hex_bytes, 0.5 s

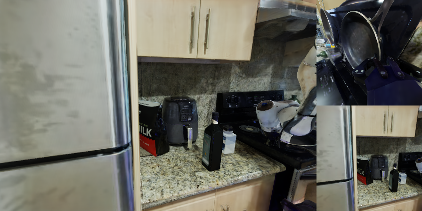R 729 415 776, 55 77 30, -68 63 -37, 29. Camera 439, 0 22 98, 100 0 0

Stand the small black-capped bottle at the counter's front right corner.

7FE80555B7F07FE809AA3
